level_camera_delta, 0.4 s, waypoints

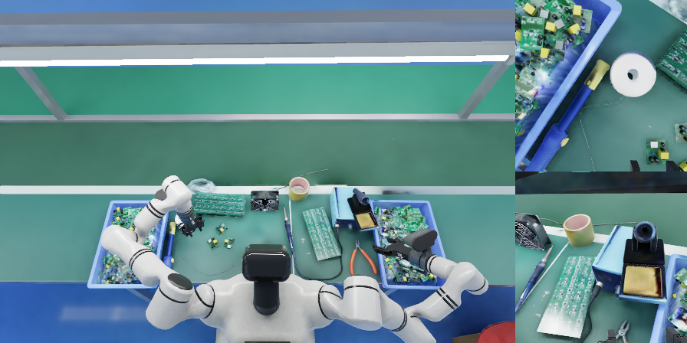R 441 1124 387, -37 74 56, 90 13 42, 62. L -253 1136 446, 0 100 0, 82 0 57, 33. Camera 1279, -1 85 53, 100 1 0

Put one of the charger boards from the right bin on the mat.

R620515460436516470500 L500500500500500500501
